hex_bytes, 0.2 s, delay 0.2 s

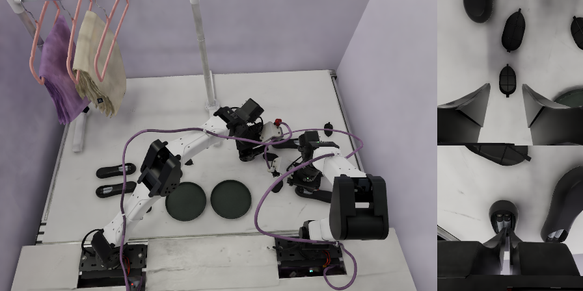R 302 939 373, -2 100 0, 26 1 97, 4. L 104 918 510, 50 87 6, 12 0 -99, 55. Camera 967, -1 86 50, 100 1 0

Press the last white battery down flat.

8168366DE7D48067FFF6777682C8927E97C67F35A4
